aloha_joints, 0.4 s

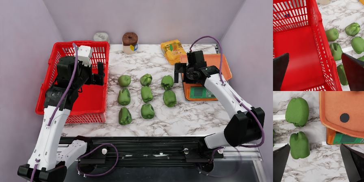R joints 15 83 71 -41 9 13, 350 -225 180, 60 1 -80, 0 -100 -1, 103. L joints -11 56 72 -41 1 0, 291 245 338, 88 -20 -44, -22 -98 0, 104. Camera -159 45 959, 49 0 -87, 0 -100 0
[-0.198, 0.980, 1.257, -0.723, 0.024, -0.001, 1.00, 0.269, 1.450, 1.231, -0.712, 0.162, 0.223, 0.99]

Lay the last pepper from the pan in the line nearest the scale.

[-0.198, 0.980, 1.257, -0.723, 0.024, -0.001, 1.00, 0.015, 1.738, 1.637, -0.757, 0.013, -0.006, 1.00]
